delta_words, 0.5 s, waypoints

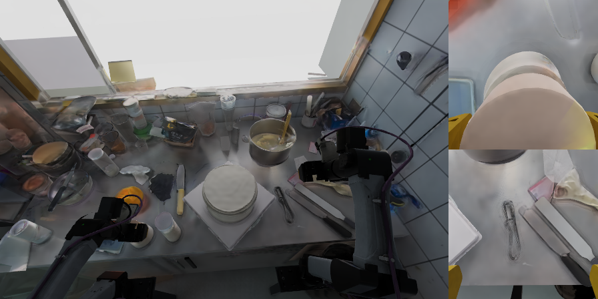R 309 566 364, -4 88 47, 100 1 5, 93. L -388 768 236, 3 96 28, 100 -1 -7, 78. Camera 880, -3 76 65, 100 3 0

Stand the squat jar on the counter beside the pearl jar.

R right 0 L left 1 down 11 away 4 tipnear 1 ccw 1 tipleft 1 close 40
